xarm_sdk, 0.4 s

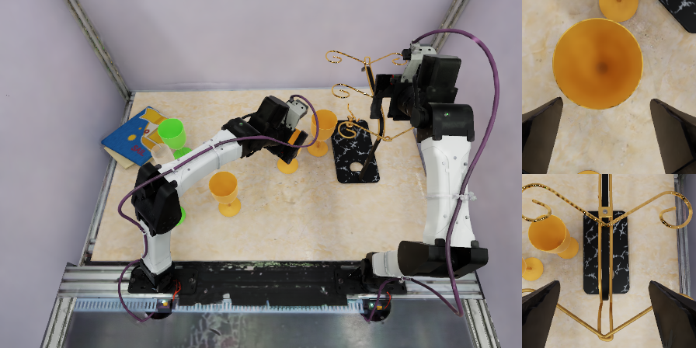R 364 -322 356, 83 0 -55, 0 -100 0, 86. L 370 -59 176, 52 -50 -69, -70 -71 -1, 86. Camera -162 -15 954, 48 3 -87, 1 -100 -3
right.set_servo_cartesian([364.2, -321.8, 355.9, -179.9, -56.4, 0.0])
right.set_gripper_position(840)
left.set_servo_cartesian([369.9, -59.3, 176.1, -179.3, -46.0, -45.0])
left.set_gripper_position(843)

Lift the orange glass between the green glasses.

right.set_servo_cartesian([364.2, -321.9, 355.8, -180.0, -56.3, 0.1])
right.set_gripper_position(850)
left.set_servo_cartesian([396.2, -75.2, 156.8, -179.3, -47.0, -44.7])
left.set_gripper_position(850)
